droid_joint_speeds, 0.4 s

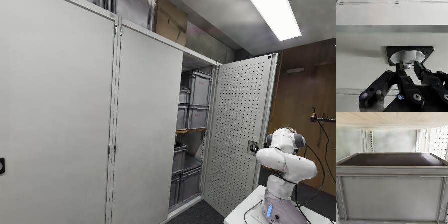R joints -74 64 -19 -59 77 48 -42, 297 -530 451, 65 76 -3, 3 2 100, 28. Camera -156 972 854, 81 -58 -8, -57 -82 9

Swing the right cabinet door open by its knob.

[0.00, 0.00, 0.00, 0.00, 0.00, 0.00, 0.00, 1.00]
